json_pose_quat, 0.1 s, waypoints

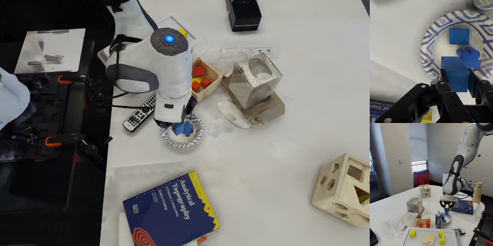R 488 -58 115, 0 0 -100, 86 50 0, 30. Camera 493 -391 783, 3 44 -90, 100 -8 -1
{"arm": {"position": [0.488, -0.058, 0.115], "rotation": [0.001, -0.499, -0.867, 0.001], "gripper": 0.030}}

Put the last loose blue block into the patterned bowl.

{"arm": {"position": [0.493, -0.059, 0.099], "rotation": [0.005, -0.499, -0.867, 0.000], "gripper": 0.001}}
